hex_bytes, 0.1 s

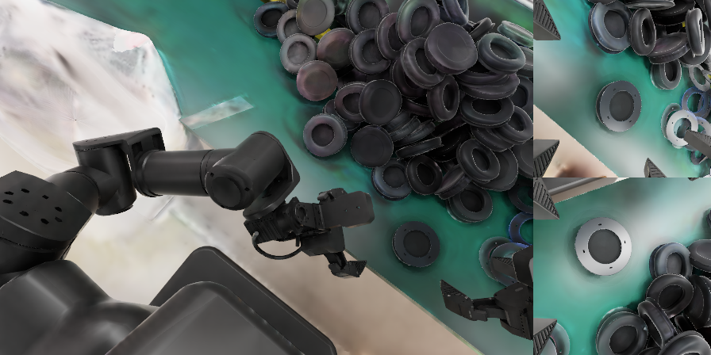R 383 725 30, -17 89 41, 93 0 37, 108. L 184 724 103, 63 77 7, 12 0 -99, 108. Camera 793, 0 96 29, 100 0 0

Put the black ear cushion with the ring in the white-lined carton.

75F8727678078057FA0008A68478A57F87E97F6000
